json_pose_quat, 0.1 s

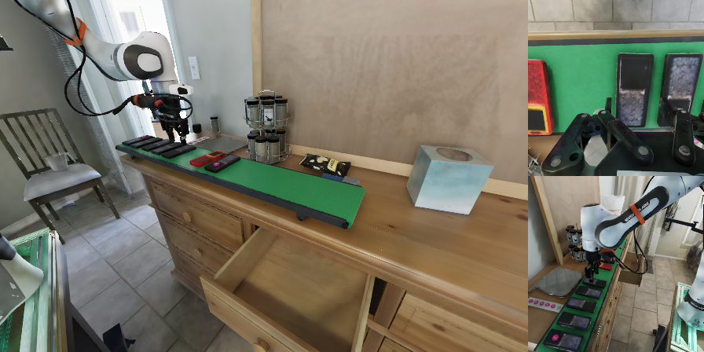R 521 181 88, -1 2 -100, -21 98 2, 67. Camera 250 -611 335, 59 66 -47, 73 -68 -4
{"arm": {"position": [0.521, 0.181, 0.088], "rotation": [0.005, 0.108, -0.994, -0.011], "gripper": 0.067}}

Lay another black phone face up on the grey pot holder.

{"arm": {"position": [0.517, 0.181, 0.076], "rotation": [0.002, 0.099, -0.995, -0.001]}}
